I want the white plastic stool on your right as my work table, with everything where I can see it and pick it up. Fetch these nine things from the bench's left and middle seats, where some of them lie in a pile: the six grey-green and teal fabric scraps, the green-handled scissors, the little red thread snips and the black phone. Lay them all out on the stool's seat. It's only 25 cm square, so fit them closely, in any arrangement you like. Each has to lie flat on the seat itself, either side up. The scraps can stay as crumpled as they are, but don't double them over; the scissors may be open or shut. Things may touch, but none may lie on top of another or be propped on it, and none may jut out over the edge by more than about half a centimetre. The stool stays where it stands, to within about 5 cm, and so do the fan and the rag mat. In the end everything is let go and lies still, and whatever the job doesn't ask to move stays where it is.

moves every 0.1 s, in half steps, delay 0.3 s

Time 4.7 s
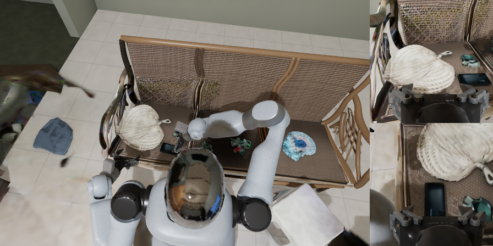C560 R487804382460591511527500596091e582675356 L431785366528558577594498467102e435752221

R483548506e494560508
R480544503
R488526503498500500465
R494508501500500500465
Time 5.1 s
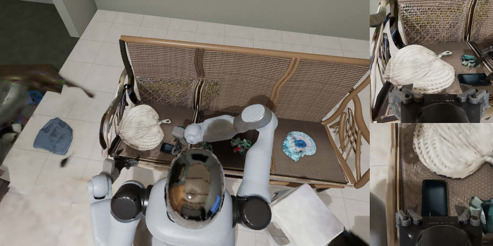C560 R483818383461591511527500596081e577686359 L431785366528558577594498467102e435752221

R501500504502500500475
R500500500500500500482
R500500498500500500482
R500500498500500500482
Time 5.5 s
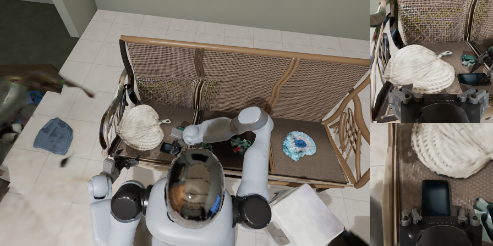C560 R482821384461591511527500596065e576691359 L431785366528558577594498467102e435752221

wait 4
R500466498
R500432500
R515394502
R535378500
R577406487
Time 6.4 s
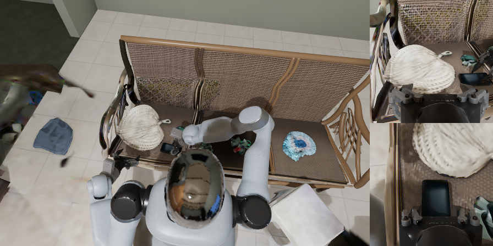C560 R482816383462592510527501596065e579686358 L431785366528558577594498467102e435752221

R608436477
R630460467
R628464466e582428426
R628464466e574428418
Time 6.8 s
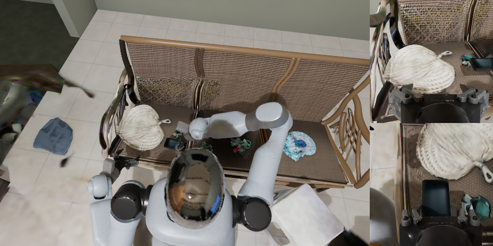C560 R496798380461591511527500596065e592671350 L431785366528558577594498467102e435752221

R634464468
R633464471
R629464470
R629464470
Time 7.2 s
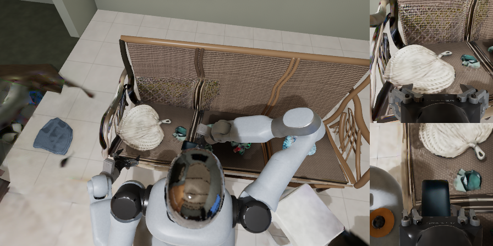C560 R522791373461592510526500597065e610661334 L431785366528558577594498467102e435752221

R629462470
R627462472
R628462474
R628462474
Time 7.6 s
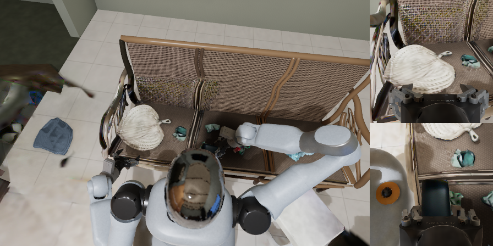C560 R548784365461592510526500597065e625655311 L431785366528558577594498467102e435752221

R630462478502506501490e521492377
R631462480502506501490e506486391
R635462479504506499490
R635462472504508499490
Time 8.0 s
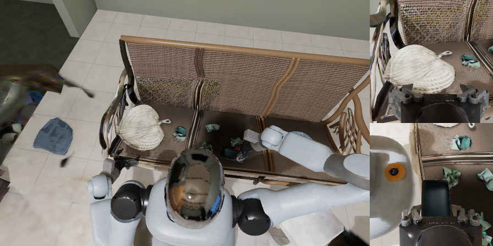C560 R572778358460591509526501597065e633654286 L431785366528558577594498467102e435752221

R634464467501508498490
R630468449501514498490
R624470436501518498490
R606476412500526498490e443434446
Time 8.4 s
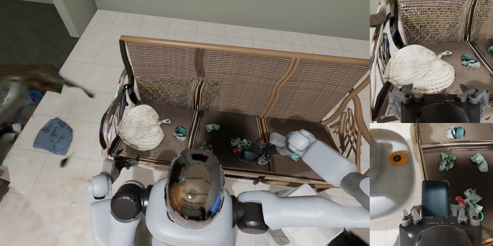C560 R597771350460591511528501596065e631649269 L431785366528558577594498467102e435752221

R595480400500532498490e434430451
R570490377500536498490
R552496370500540498490
R528500363498544500490
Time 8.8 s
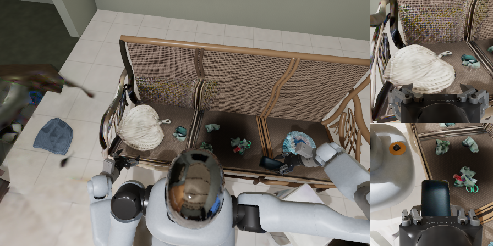C560 R618766335463591517542500591065e621638257 L431785366528558577594498467102e435752221

R515502362499546502490
R502504361500546502490e424458468
R501506364500548500490e427464473
R499508379498542500490
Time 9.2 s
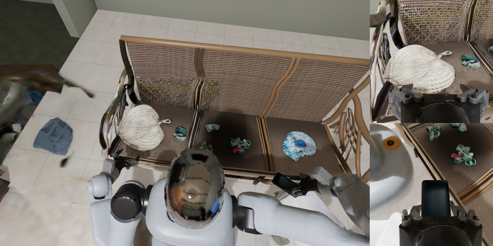C560 R626766309470592527567500575065e607628247 L431785366528558577594498467102e435752221

R498506402499534502490
R499502447500518502490
R501500481
hold
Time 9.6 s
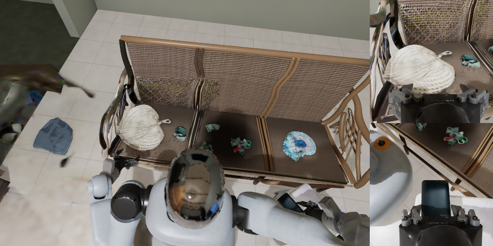C560 R626767285479591534585500553065e596623242 L431785366528558577594498467102e435752221

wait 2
R506524500
R513548501
R506556499
R501548498
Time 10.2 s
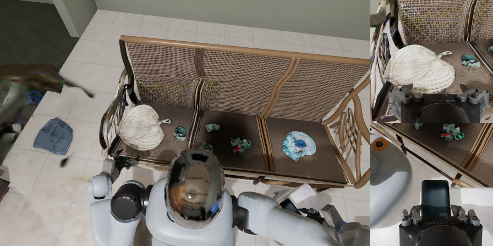C560 R627768283480591535586499551065e596624240 L431785366528558577594498467102e435752221

R500538498
R500530500
R502516500500500500514
R502506500500500500509
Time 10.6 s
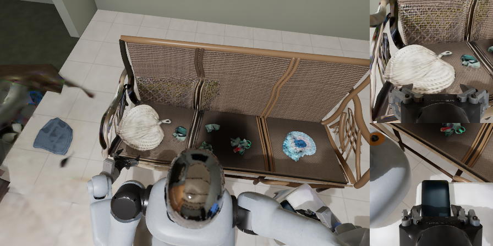C560 R627778283479591535586500551065e603628240 L431785366528558577594498467102e435752221

R502502500500500498506
hold
hold
hold
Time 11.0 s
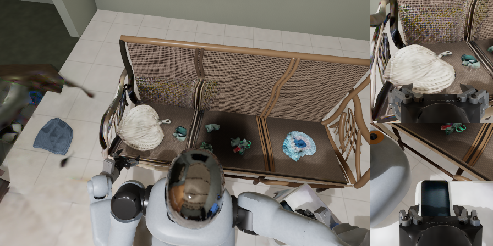C560 R628780283480591536586499551073e605630240 L431785366528558577594498467102e435752221

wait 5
R500464500
R500428500
R504428549497486497505
R501444595492472494505
R495470629492462494511
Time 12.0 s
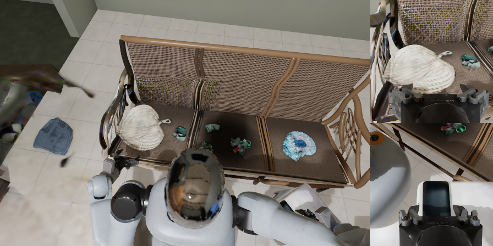C560 R627773283480591535586500550073e603627241 L431785366528558577594498467102e435752221

R495490637492458492508
R487502646492456492512
R483502646494456491508e557516589
R470506644496454491510e553518596
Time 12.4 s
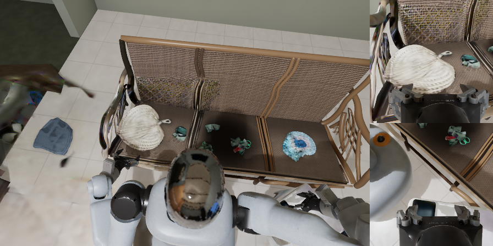C560 R627767304477594524573500568083e602624250 L431785366528558577594498467102e435752221

R460510636493454489506
R439514629496452491508
R426518626498452492505
R408524612498454492505
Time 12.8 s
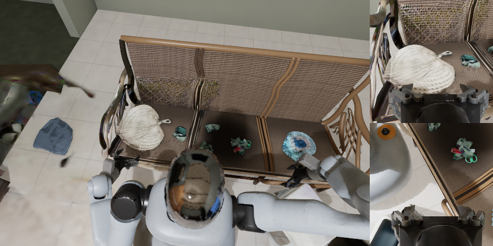C560 R622768331479597512549500587094e613628267 L431785366528558577594498467102e435752221

R400526601500454492500e499516620
R387530586501454496500e481510622
R385532576500456494500
R379534567501458496500
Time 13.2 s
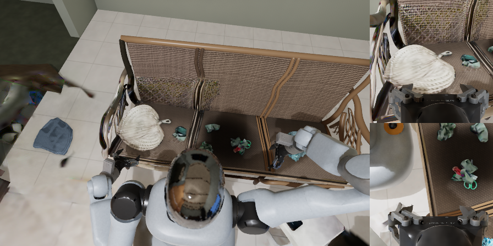C560 R606772354483598505519499598100e617632287 L431785366528558577594498467102e435752221

R374534566501460496500
R376534564503460495500
R374534566503458495500
R376534564503460497500
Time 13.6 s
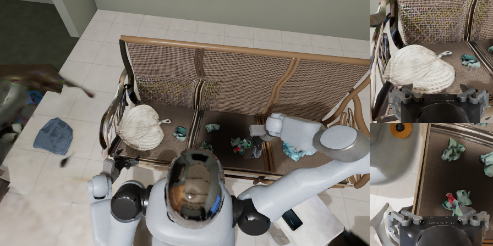C560 R583778368487599501489497599101e609635310 L431785366528558577594498467102e435752221

R374534566503460497500
R374532565503460497500
R374532566503460497500
R376532566504460499500
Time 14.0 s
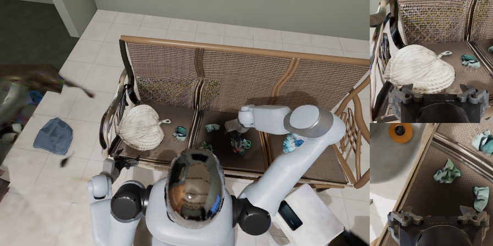C560 R559784381490599500462496592101e595639330 L431785366528558577594498467102e435752221

R375532568506460499500e447570567
R375532568506460499500e454580563
R366532566505462503500
R368532566504462501500
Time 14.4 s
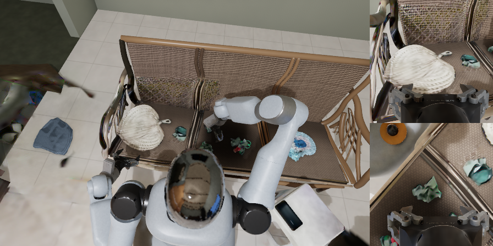C560 R536791394494600501436495577101e578648345 L431785366528558577594498467102e435752221

R375532568506462499500e442596548
R393526560506468500500e484614541
R400524546501478506500
R439512521500490506500
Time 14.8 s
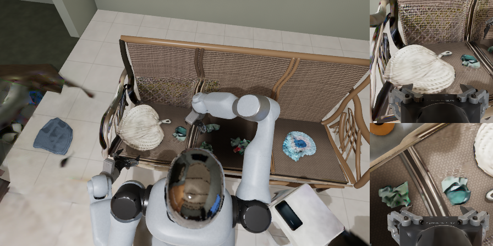C560 R512797407496600503416495554101e567663355 L431785366528558577594498467102e435752221

R470504505500500506500
R497500503
hold
hold
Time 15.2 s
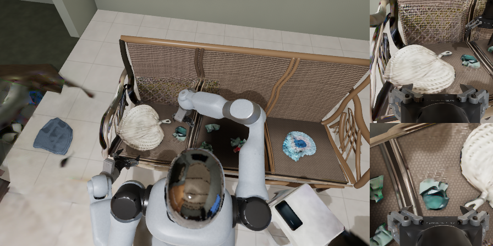C560 R499800412493600503411492546101e565678360 L431785366528558577594498467102e435752221

hold
R497522497
R495544489500498500500
R493568479e508564506
R490578478e506574507
R489568480
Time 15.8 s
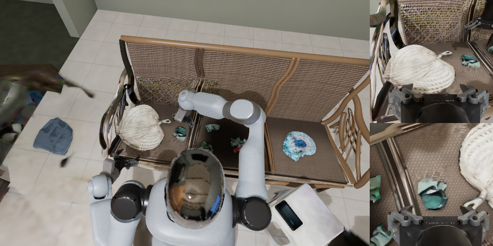C560 R499804412493600504411492545101e565682360 L431785366528558577594498467102e435752221

R492554492
R494544501
R494544500
R495526495498500500467
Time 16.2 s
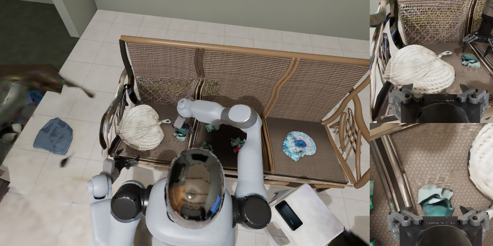C560 R498816410493600504411492545101e565693361 L431785366528558577594498467102e435752221

R495510495498500500467
R498500499500498500475
R498500499500498500482
R497500497500500500482
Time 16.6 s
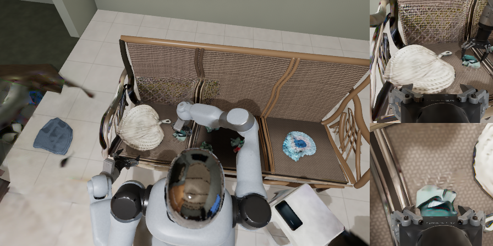C560 R497822410493600504411492545086e565699361 L431785366528558577594498467102e435752221

R497500497500500500482
hold
hold
hold
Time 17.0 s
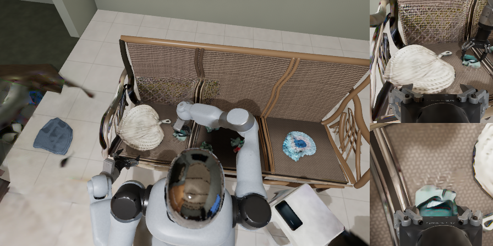C560 R497822410493600504411492545086e565699361 L431785366528558577594498467102e435752221

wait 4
R500466500
R500432502
R520398499500508502490
R541382490502514500490
R577406470503528497490
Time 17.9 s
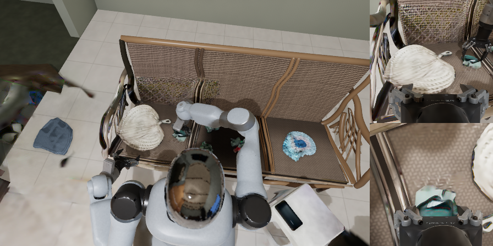C560 R497816409493600503411492545086e568694361 L431785366528558577594498467102e435752221

R599438452503540497490e614456463
R618462437499544496490e623472455
R614464435500544498490
R614462436501542498490
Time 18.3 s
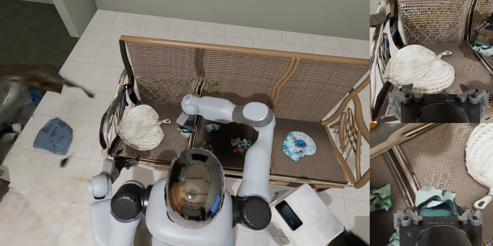C560 R511798404496600506422493562086e583682356 L431785366528558577594498467102e435752221

R616464436501542496490
R618466435499544496490
R616466438499546496490e580456422
R619466439499546496490e572452416
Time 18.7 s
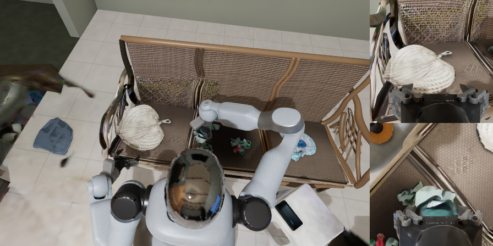C560 R534791392500600508446494584086e604676345 L431785366528558577594498467102e435752221

R623464440499544494490
R623466440499546496490
R617466440499546496490
R617466440497546497490e504388408
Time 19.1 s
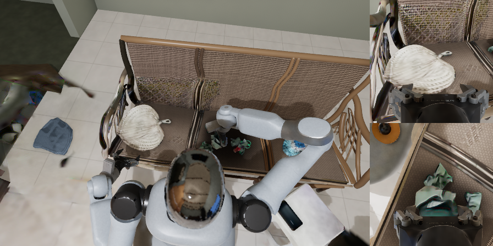C560 R558784380505600506476496597086e619667329 L431785366528558577594498467102e435752221

R630460445498546492490e495392404
R635460446500548492490
R628462443500548494490
R620464435499546496490e498446400
